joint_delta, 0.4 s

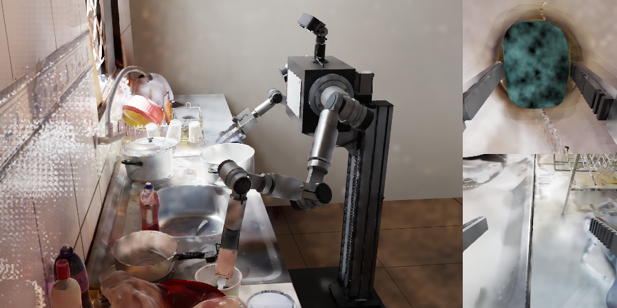R joints 65 -69 -69 -139 29 64 1, 320 -396 91, 81 2 -59, 2 -100 0, 92. L joints -118 -49 81 -73 -37 101 28, 432 722 42, 17 -4 -98, -18 -98 1, 59. Camera 519 1838 828, -10 -93 -34, -99 10 0

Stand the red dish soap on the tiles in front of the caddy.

L426524508441483604455533
